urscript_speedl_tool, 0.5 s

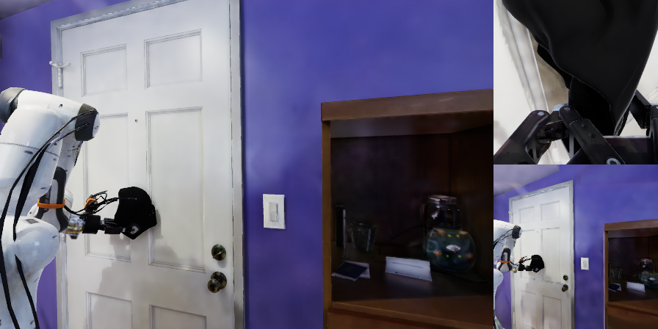R -513 277 1079, 80 24 55, 54 10 -84, 56. Camera 288, 0 1 100, 100 1 0

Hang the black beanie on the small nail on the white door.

speedl(in_tool([-0.038, 0.009, 0.017, 0.01, 0.00, 0.00]), a=5)
rq_move(206)
